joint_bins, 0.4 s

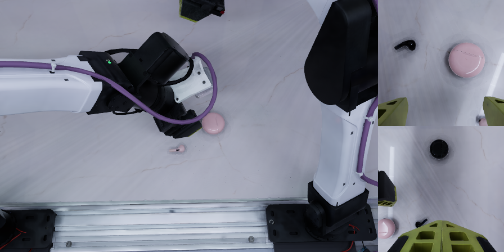R joints 25 116 114 -75 -26 -61, 364 -53 189, -2 49 -87, 100 1 -2, 0. L joints -56 100 60 -17 5 10, 224 -53 69, 22 -49 -84, -91 -41 0, 69. Camera -98 -51 706, 41 -1 -91, -2 -100 0

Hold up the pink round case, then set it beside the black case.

128 128 128 128 128 128 0 128 134 131 128 139 143 188
